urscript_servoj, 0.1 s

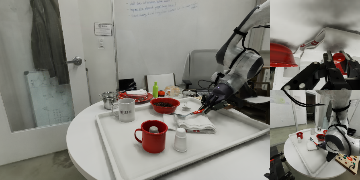R joints -42 41 14 -114 48 121 -148, 517 -84 56, 13 79 -60, -99 15 -1, 16. Camera 134 490 327, 85 -46 -26, -48 -88 -2
servoj([-0.7272, 0.7184, 0.2467, -1.9973, 0.8359, 2.1156, -2.5880])
rq_move(206)

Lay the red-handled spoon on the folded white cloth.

servoj([-0.7394, 0.7334, 0.2495, -1.9985, 0.7952, 2.1292, -2.5797])
rq_move(255)
